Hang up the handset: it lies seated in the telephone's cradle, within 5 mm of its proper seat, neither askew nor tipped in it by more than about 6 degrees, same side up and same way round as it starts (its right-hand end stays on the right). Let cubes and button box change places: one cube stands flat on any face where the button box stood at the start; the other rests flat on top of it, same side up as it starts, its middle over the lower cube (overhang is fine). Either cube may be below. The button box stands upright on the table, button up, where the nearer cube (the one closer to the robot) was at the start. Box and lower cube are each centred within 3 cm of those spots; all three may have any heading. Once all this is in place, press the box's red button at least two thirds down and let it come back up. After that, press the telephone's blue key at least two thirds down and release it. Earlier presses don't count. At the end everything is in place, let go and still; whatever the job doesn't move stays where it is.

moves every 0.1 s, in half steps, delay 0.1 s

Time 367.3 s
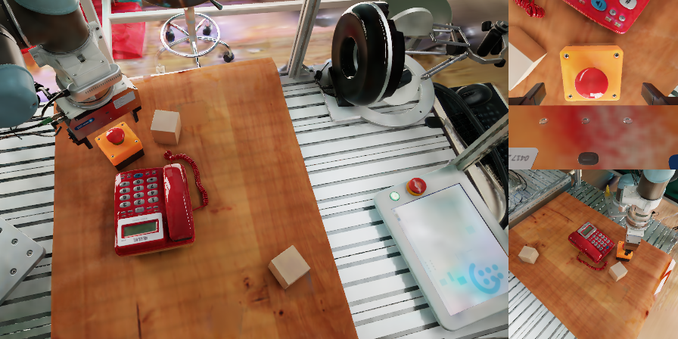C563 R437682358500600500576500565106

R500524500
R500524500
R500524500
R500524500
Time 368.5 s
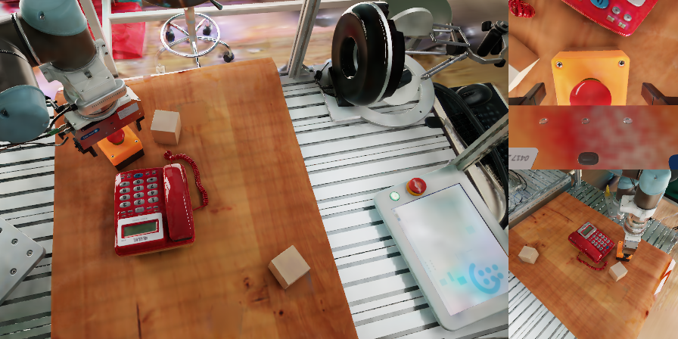C563 R437691358500600500576500565106

R500532500500500500485
R500522500500500500485
R500512500500500500490
R500506500
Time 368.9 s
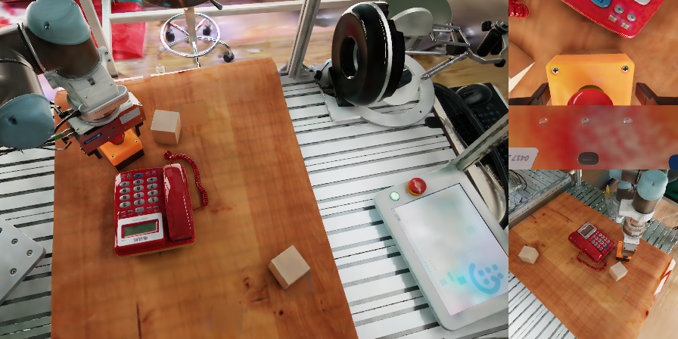C563 R437695358500600500576500565092

hold
hold
hold
R500498500500500500460
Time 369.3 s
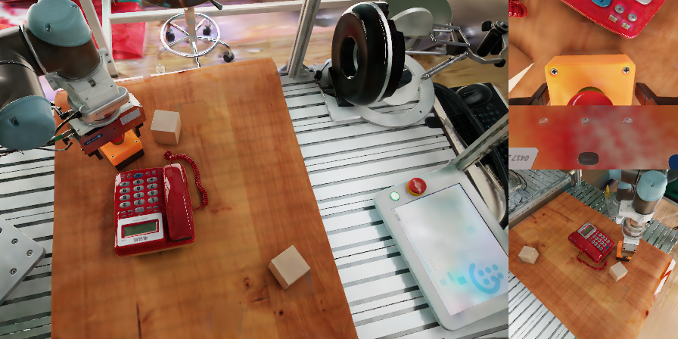C563 R437695358500600500576500565091

R500498500500500500460
R500498500500500500460
R498494500500500500460
R500494500500500500460
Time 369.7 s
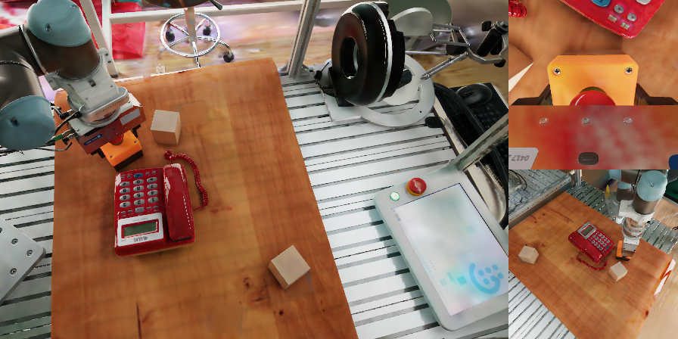C563 R437695358500600500576500565078

R500494500500500500460
R500494502
R500494502
R500496502
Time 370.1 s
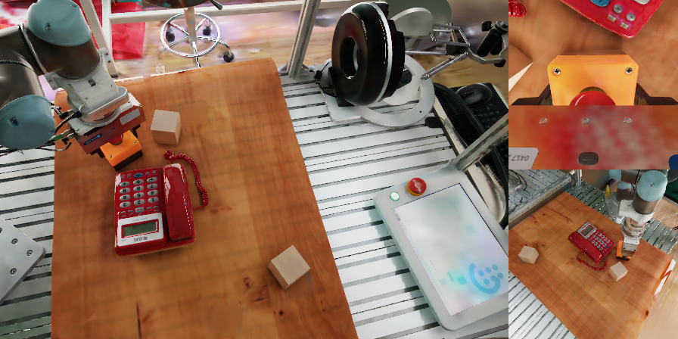C563 R437695358500600500576500565078

R500496500
hold
hold
hold
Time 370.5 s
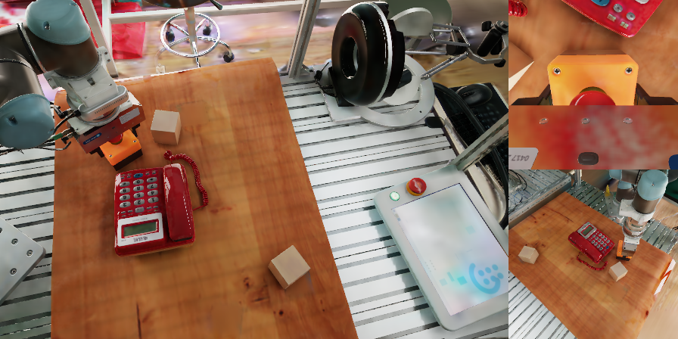C563 R437694358500600500576500565078

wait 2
R500480500
R500460500
R502416498
R504380496
R516346478
R528322462
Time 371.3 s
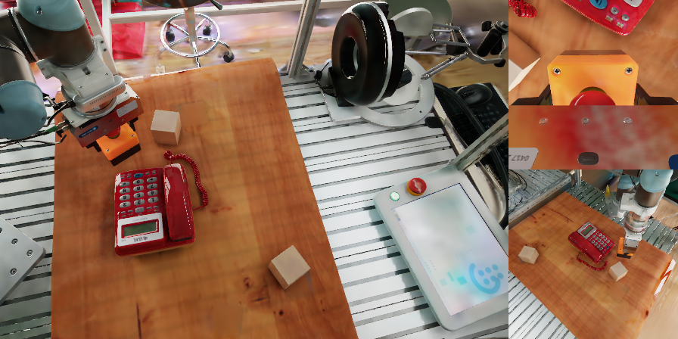C563 R437686358500600500576500564078

R550328430
R569342404
R591380373
R607416351
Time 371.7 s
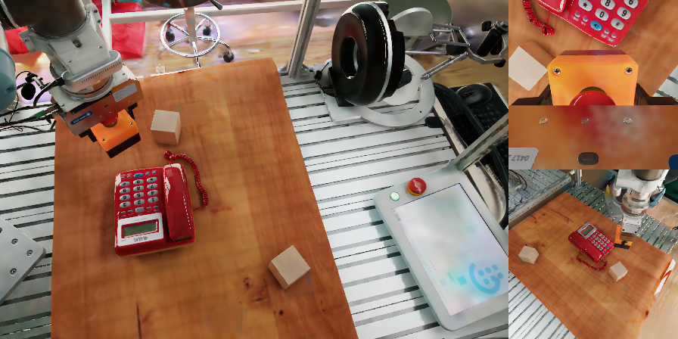C563 R443666351500600500576500564078

R617456335
R623486325
R627510321
R629524319
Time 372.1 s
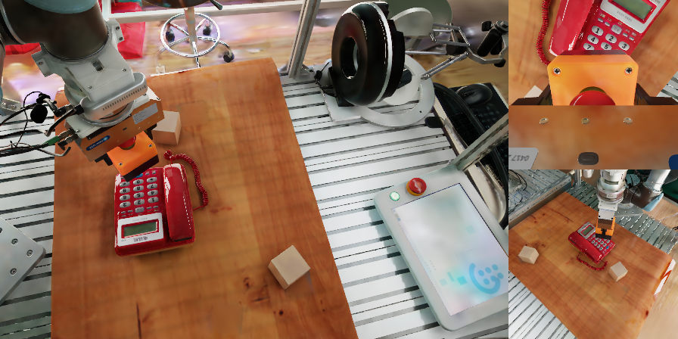C563 R456658332500600500576500564078

R631530319
R631534317
R631536317
R631538317
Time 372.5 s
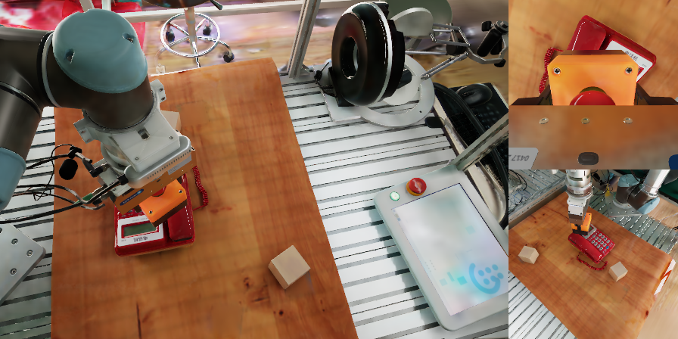C563 R472661310500600500576500564078

R631542317
R631546319
R629560323
R627572325
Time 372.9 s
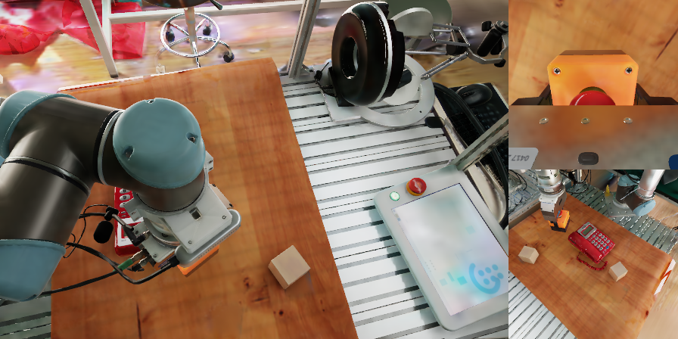C563 R488666289500600500576500564078

R613596343
R601618359
R575628396
R552632428
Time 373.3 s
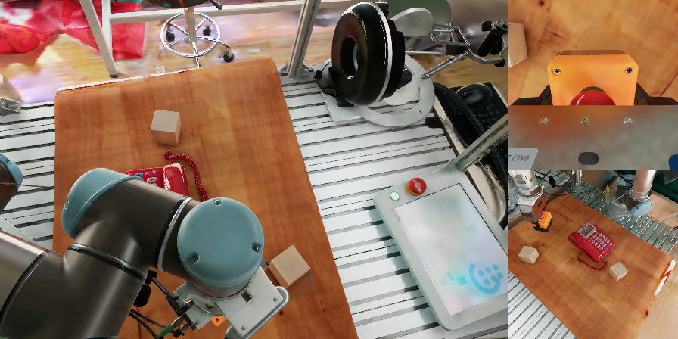C563 R502676269500600500576500564078

R530612458
R514594478
R506564490
R502540496
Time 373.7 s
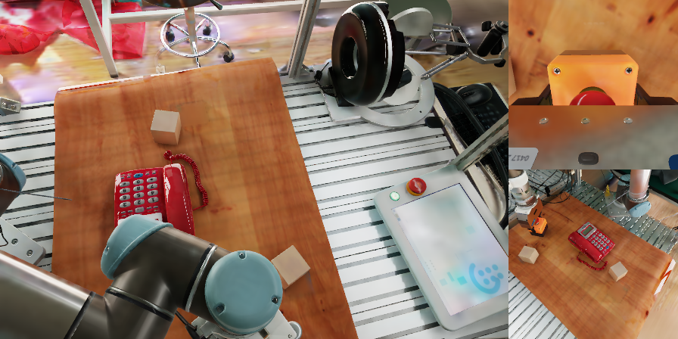C563 R507690263500600500576500564078

R500524498
R500514498
R500508500
hold
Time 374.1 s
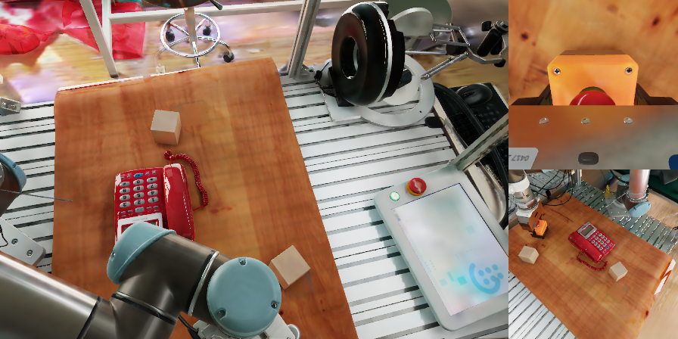C563 R507693262500600500576500564078

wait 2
R500496500
R500496500
R500496500
R500496500
hold
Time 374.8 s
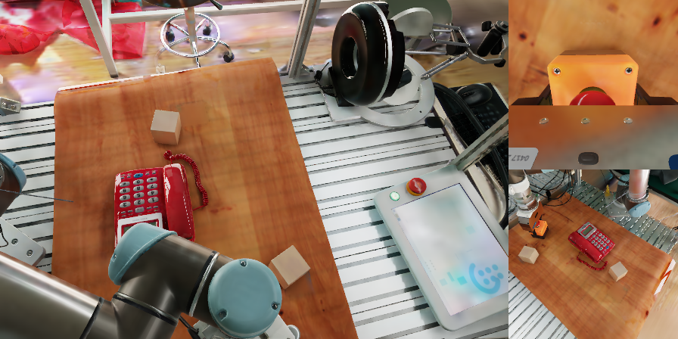C563 R507694262500600500576500564078

hold
hold
R500498500500500500526
R500498500500500500526
R500500500500500500523
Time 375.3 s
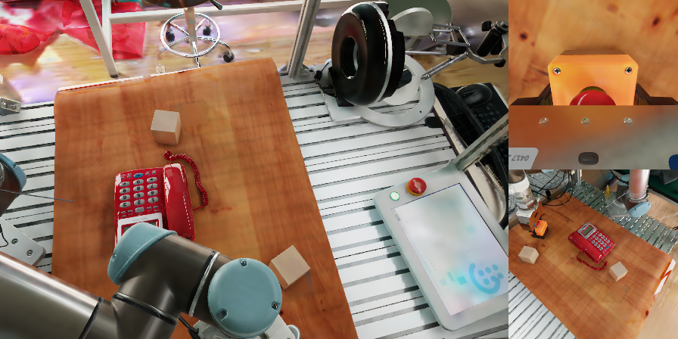C563 R507694262500600500576500565088

R500500500500500500506
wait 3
R500482500
R500462500
R506420506
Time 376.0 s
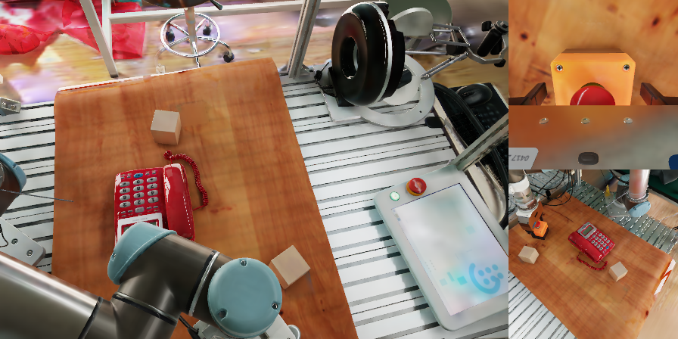C563 R507693262500600500576500565103

R510384510
R530368530500502500495
R550362550500504500495
R580394580500508500493
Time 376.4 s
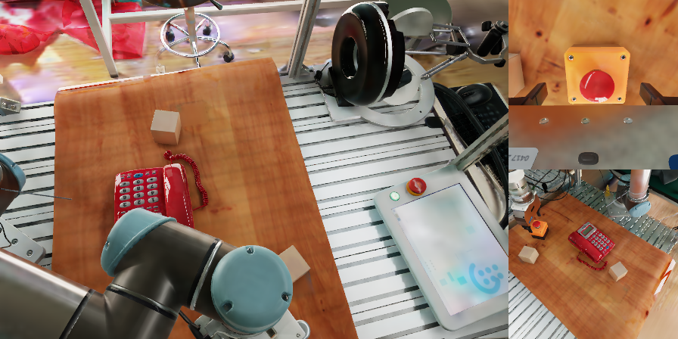C563 R509681264500600500576500564100

R607428605500510500500
R625482623500512500495
R635524635500512500500
R621566621500510500500
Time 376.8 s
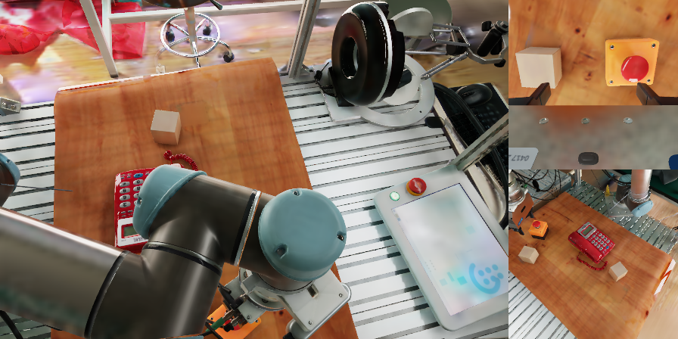C563 R521671274500600500579500562094

R601596603500508500500
R570600572
R544596546
R524572526
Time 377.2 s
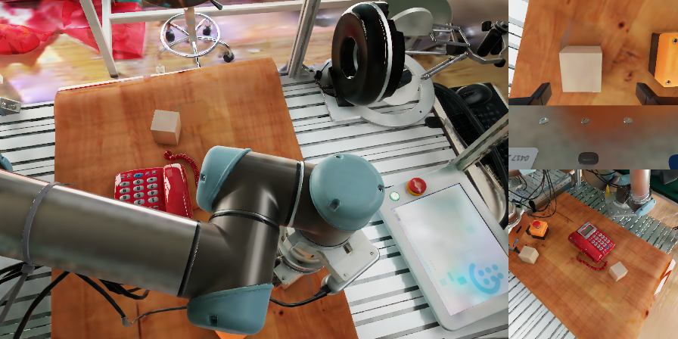C563 R533680287500600500581500559093

R510550514
R504530508
R502518504
R500512502
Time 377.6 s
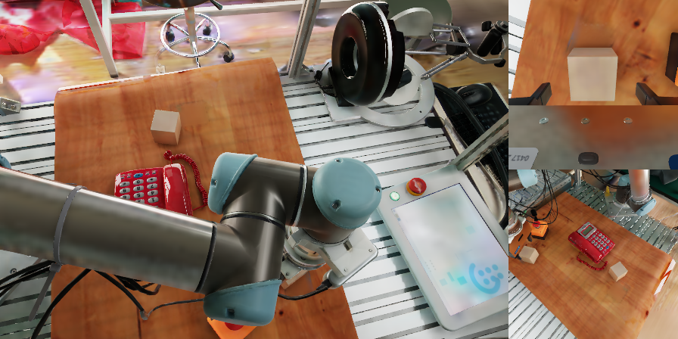C563 R535686289500600500581500558093

R500508502
R500504500
hold
hold
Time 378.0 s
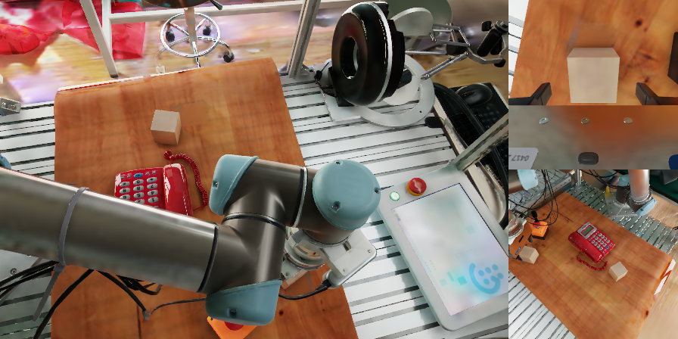C563 R535688290500600500581500558093

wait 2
R500502500
R500510500
R500516500
R500520500
R500526500
R500526500
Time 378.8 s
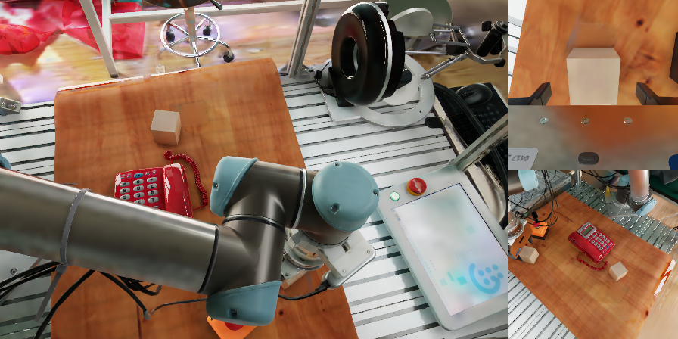C563 R535689290500600500581500558093

R500532500
R500538500
R500544500
R500548500
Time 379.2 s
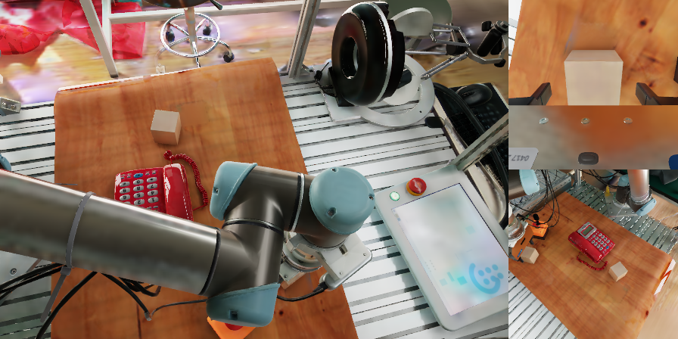C563 R535693290500600500581500558093

R500538500500500500479
R500526500500500500479
R500516500500500500486
R500508500
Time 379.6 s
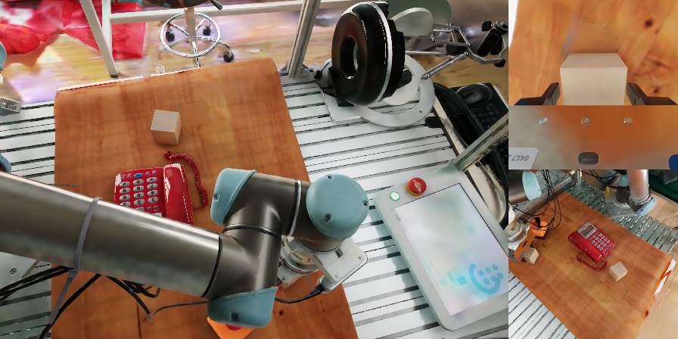C563 R535697290500600500581500558073

hold
hold
hold
R500498500500500500460
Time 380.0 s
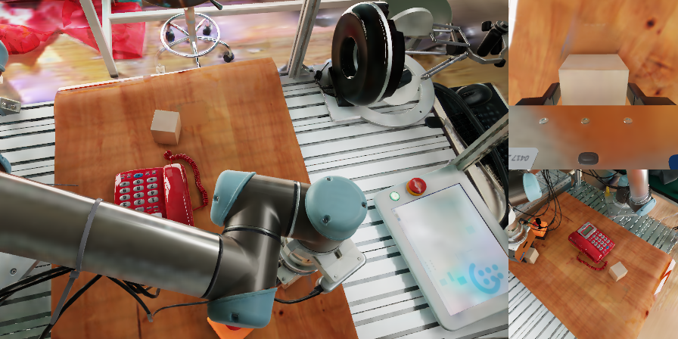C563 R535698290500600500581500558072

R500498500500500500460
R500498500500500500460
R500498500500500500460
R500498500500500500460
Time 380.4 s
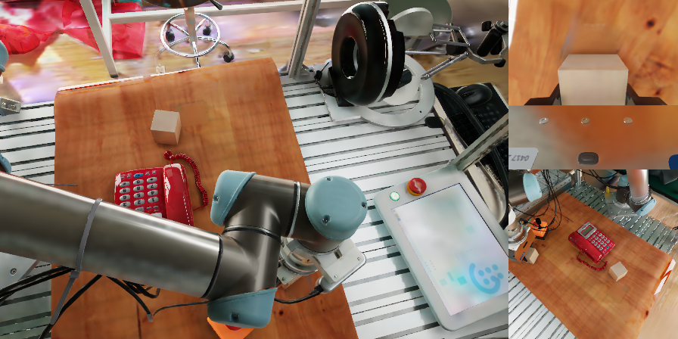C563 R535698290500600500581500558059

R500498500500500500460
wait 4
R500480500
R500460500
R490422506
R482388512
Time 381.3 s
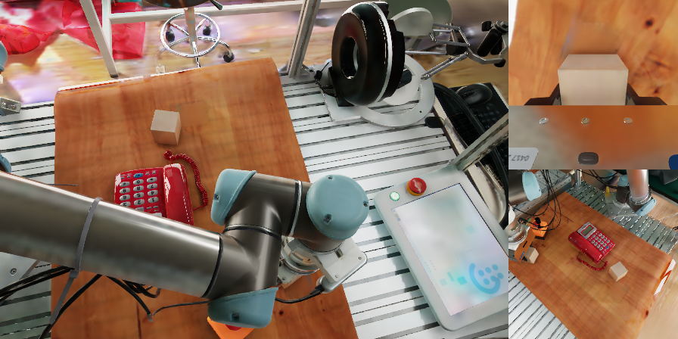C563 R535696290500600500581500558059

R454370530500504500490
R428362550500508500490
R394378573500516500490
R369396593500522500490
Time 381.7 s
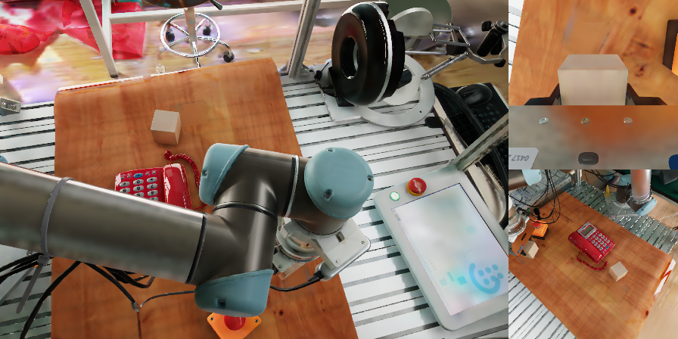C563 R531682293500600500582500557059

R345428607500528500490
R333450615500534500490
R325470619500538500490
R321484621500540500490
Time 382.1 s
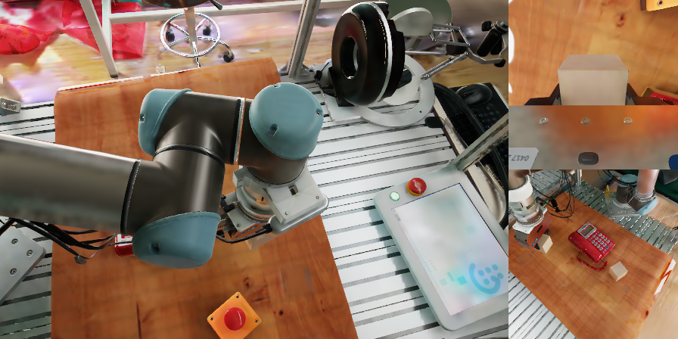C563 R514671305500600500588500548059

R319492623500542500490
R319496623500544500490
R319498623500544500490
R319500623500546500490
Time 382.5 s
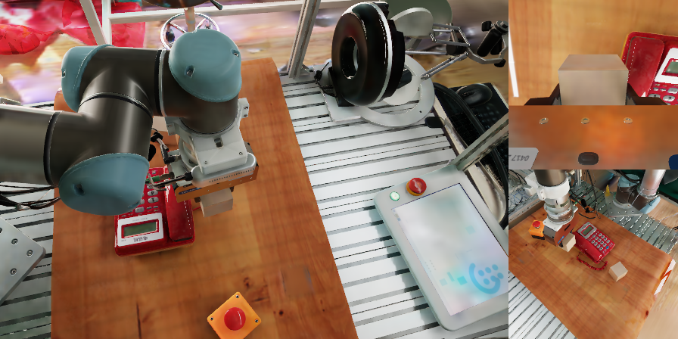C563 R492670320500600500595500532059

R319502623500544500490
R317504623500544500490
R317512623500542500490
R319520623500540500490
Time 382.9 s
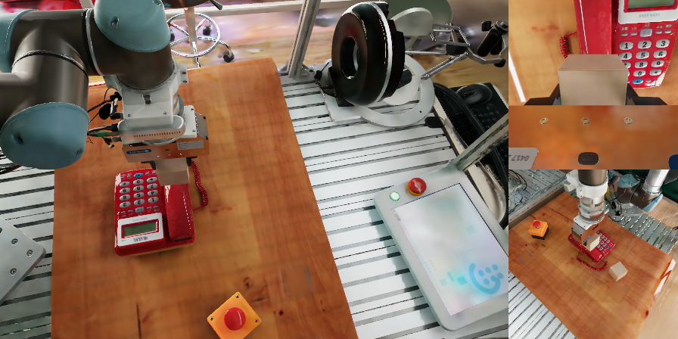C563 R471669335500600500599500513059

R325542617500534500490
R331562613500532500490
R359592595500524500490
R382618579502516500490
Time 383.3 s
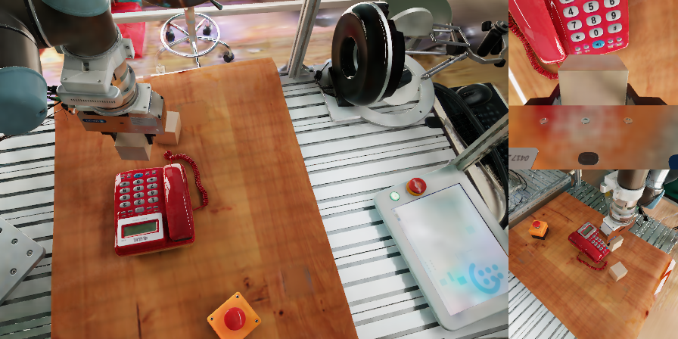C563 R450674350500600500600500498059

R418628552502510500490
R446628532
R468608518
R482588508
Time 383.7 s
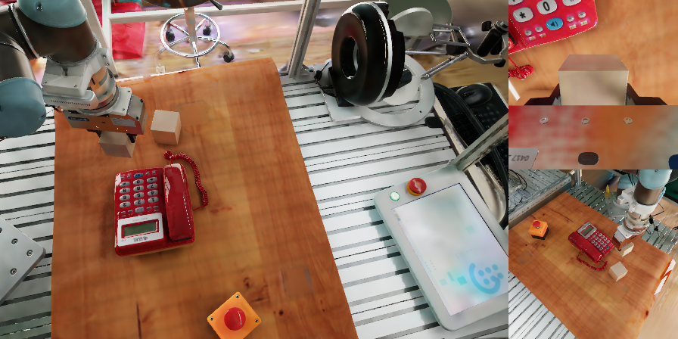C563 R439688357500600500600500492059

R490558504
R496536502
R498520500
R498512500
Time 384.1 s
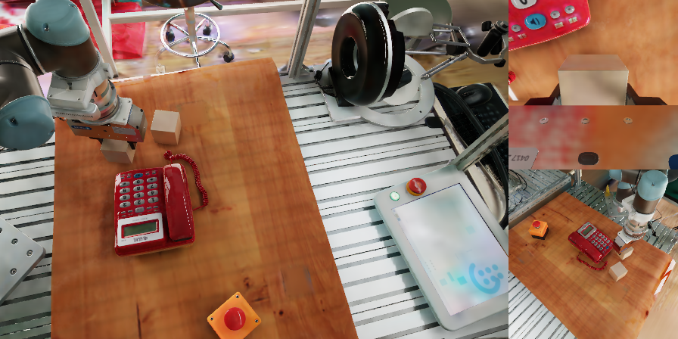C563 R437695358500600501600500492059

R498508500
R498506500
hold
hold
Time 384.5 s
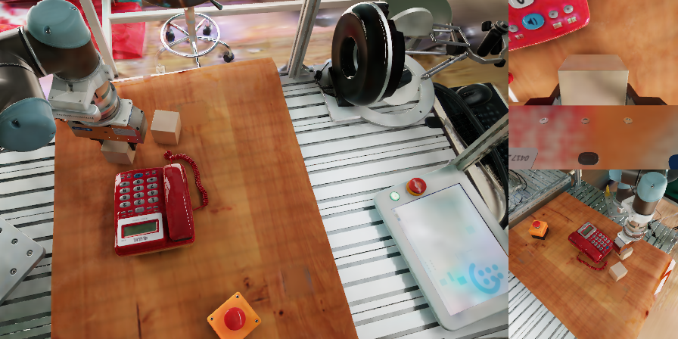C563 R437697358500600501600500492059

hold
hold
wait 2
R500498500500500500526
R500498500500500500526
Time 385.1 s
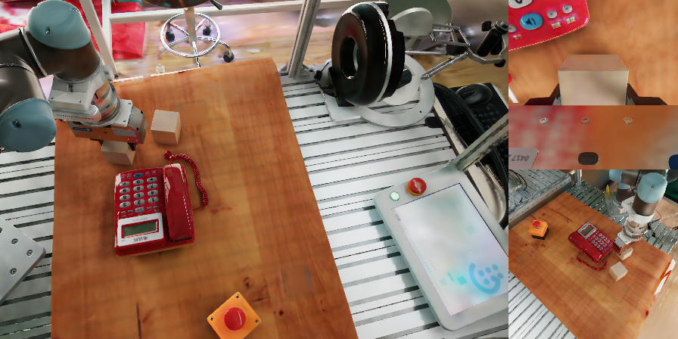C563 R437697358500600500600500492059

R500498500500500500523
R500498500500500500506
hold
hold
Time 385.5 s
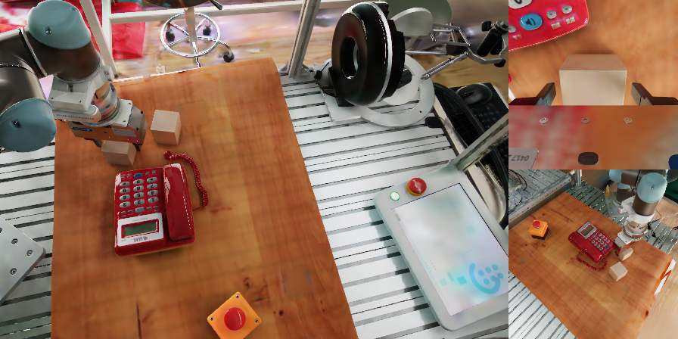C563 R437697358500600500600500492083

hold
R502480500
R502464500
R506428504
R512398508
R534392520
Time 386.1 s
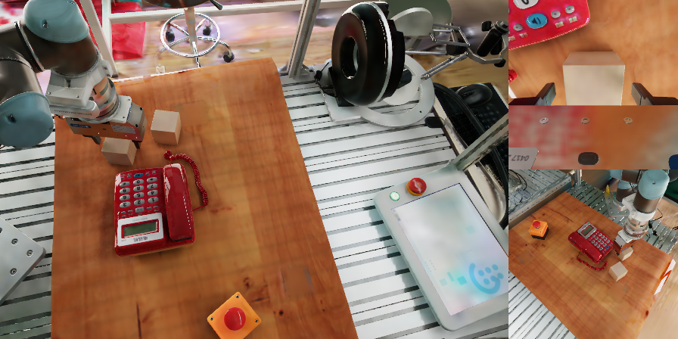C563 R437692358500600500600500492084

R552396532
R584434554500500500507
R610472569498500500507
R620510577498500500505
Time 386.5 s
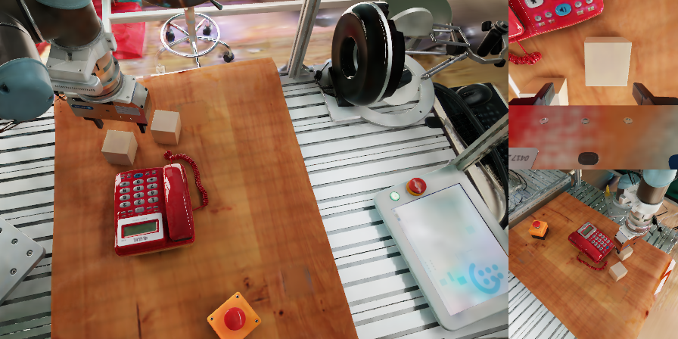C563 R443680362500600501600500492088

R624536577
R602550563
R578556548
R548544530
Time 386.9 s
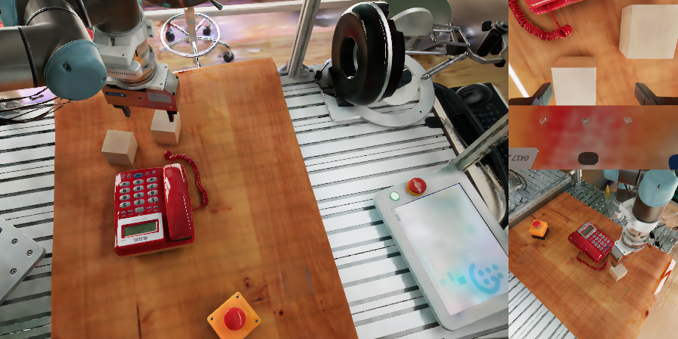C563 R457683371500600500600500492090

R528532516
R514520508
R508512504
R504506502
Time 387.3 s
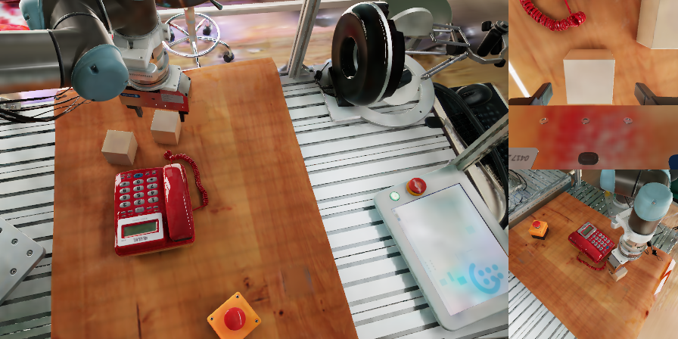C563 R461687373500600500600500492090

R504504500
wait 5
R500506500
R500512500
R500518500
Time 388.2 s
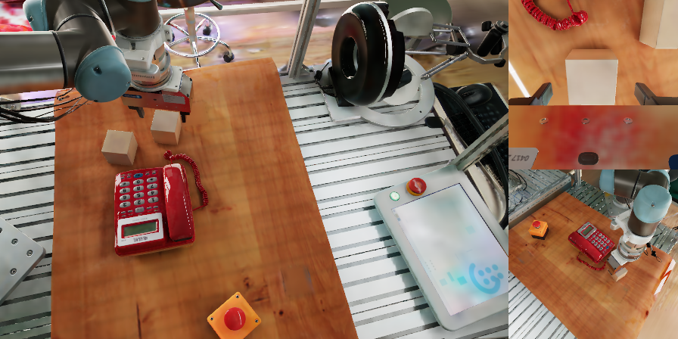C563 R462688374500600500600500492090

R500524498
R500526498
R500528498
R498534498
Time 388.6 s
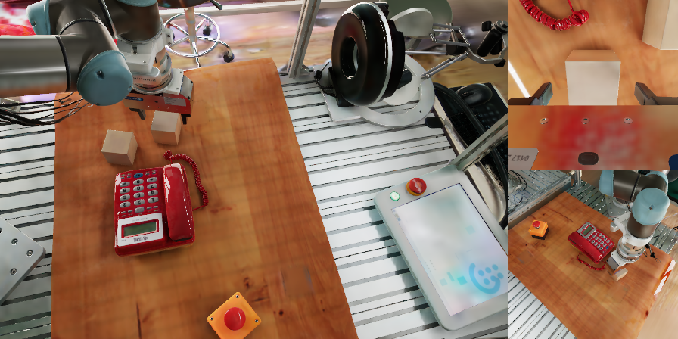C563 R462690374500600500600500492090

R498540498
R498546498
R498548500
R498538500500500502481
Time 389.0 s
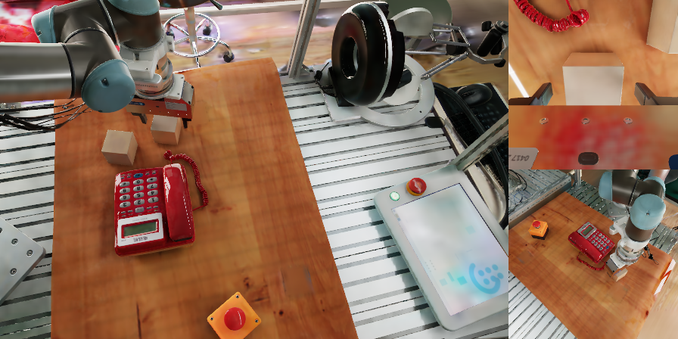C563 R462694374500600500600500492091

R498526500500500502481
R498516500500500502487
R496510500
R496506500
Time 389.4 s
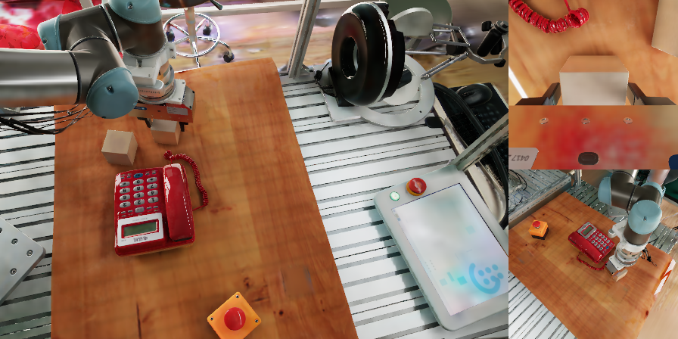C563 R463698374500600500600500492072

R498504500
hold
R500500500500500500460
R500498500500500500460
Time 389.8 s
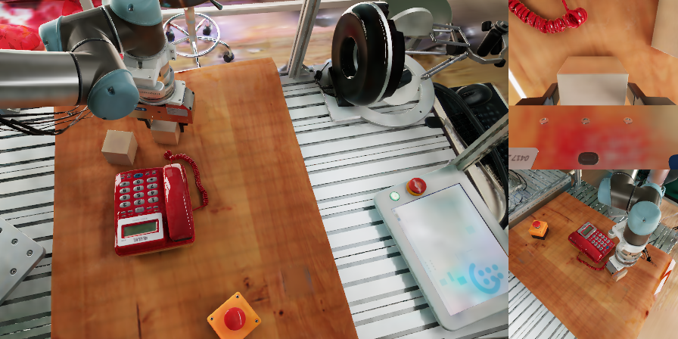C563 R462699374500600500600500492066

R500498500500500498460
R500498500500500498460
R500498500500500498460
R500498500500500500460
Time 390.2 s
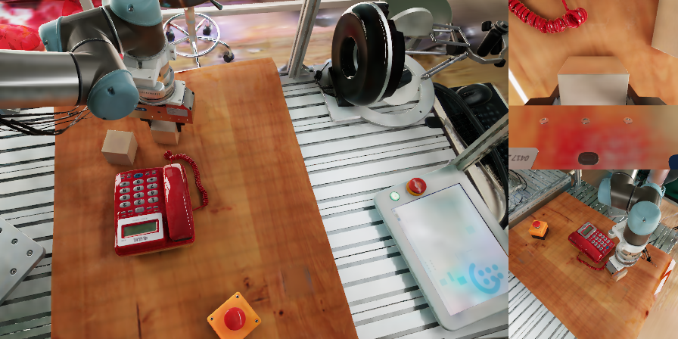C563 R462699374500600500600500492058

hold
hold
hold
hold
hold
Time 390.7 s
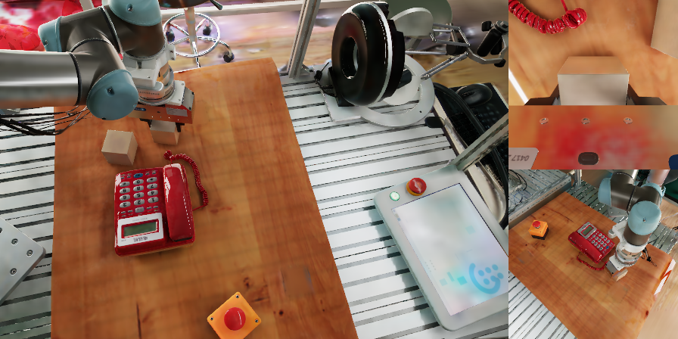C563 R462699373500600500600500492058

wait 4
R500484500
R500466500
R496428498
R494394496
R478370486
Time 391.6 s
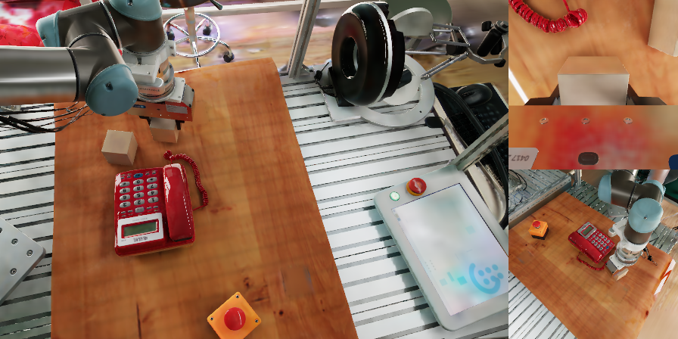C563 R462695373499600500600501492058

R462356476
R434380460
R410406447
R386452433
